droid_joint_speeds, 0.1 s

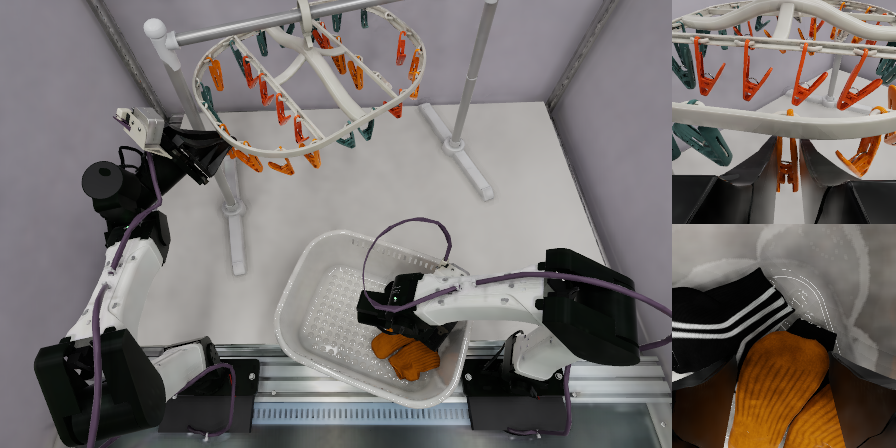R joints 72 91 47 -60 29 117, 113 -130 31, 38 -34 -86, -66 -76 1, 66. L joints 13 67 43 45 57 -19, 349 233 354, 69 -70 20, -72 -70 2, 15. Camera -113 10 856, 49 4 -87, 0 -100 -4

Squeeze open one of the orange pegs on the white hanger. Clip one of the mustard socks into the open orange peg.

[0.00, 0.00, 0.00, 0.00, 0.00, 0.00, 0.29, 0.00, 0.00, 0.01, 0.00, 0.00, 0.00, 1.00]
